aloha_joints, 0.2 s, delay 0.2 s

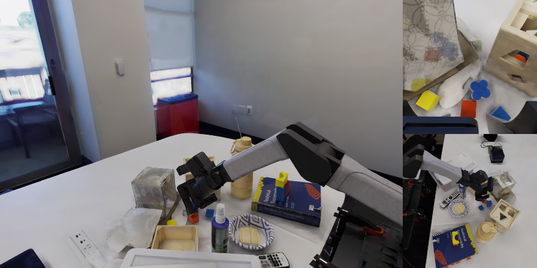R joints 3 161 123 -10 10 11, 626 9 60, 66 -15 -74, -21 -98 1, 59. Camera 174 512 619, 60 -71 -37, -77 -63 -2
[0.051, 2.816, 2.140, -0.177, 0.179, 0.192, 0.80]

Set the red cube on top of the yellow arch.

[0.048, 2.947, 2.303, -0.221, 0.177, 0.190, 0.80]
